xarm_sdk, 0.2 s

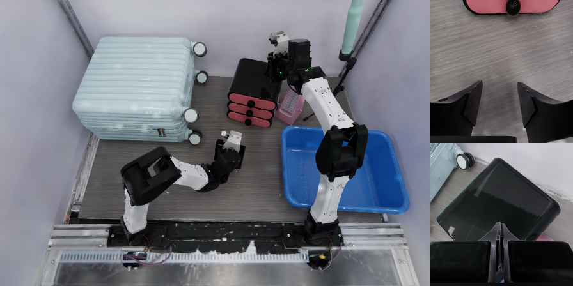R 542 -165 238, 77 41 -50, 44 -90 -6, 0. L 316 -34 41, 88 -28 -39, -31 -95 0, 56. Camera -172 15 956, 50 2 -87, 0 -100 -2
right.set_servo_cartesian([542.4, -164.6, 237.6, -172.7, -60.1, 19.6])
right.set_gripper_position(0)
left.set_servo_cartesian([315.5, -34.0, 41.4, -179.4, -67.1, -18.6])
left.set_gripper_position(531)

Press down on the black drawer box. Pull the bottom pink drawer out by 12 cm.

right.set_servo_cartesian([552.1, -165.5, 247.0, -179.2, -61.6, 29.3])
left.set_servo_cartesian([376.8, -81.6, 55.1, -179.7, -74.9, -17.9])
left.set_gripper_position(524)
